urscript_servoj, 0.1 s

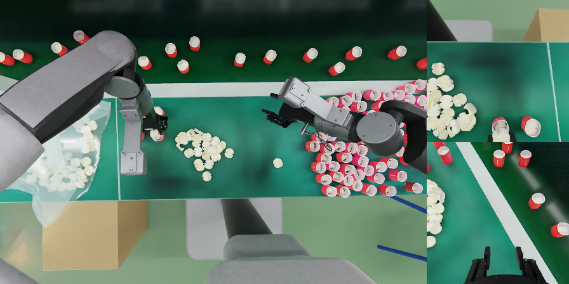R joints 59 59 -87 -118 65 36 -3, 374 -41 94, 32 56 -76, 87 -49 0, 38. L joints -101 48 132 -92 2 -53 -63, 310 263 73, -35 0 -94, -2 100 1, 25. Camera 281 117 731, 0 -1 -100, -1 -100 1
servoj([1.0263, 1.0216, -1.5239, -2.0560, 1.1425, 0.6301, -0.0440]) # right
rq_move(118) # right
servoj([-1.7689, 0.8430, 2.2995, -1.5977, 0.0284, -0.9278, -1.0965]) # left
rq_move(165) # left

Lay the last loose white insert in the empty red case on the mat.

rq_move(120) # right
servoj([-1.7413, 0.8496, 2.2947, -1.6064, 0.0681, -0.9135, -1.0725]) # left
rq_move(204) # left
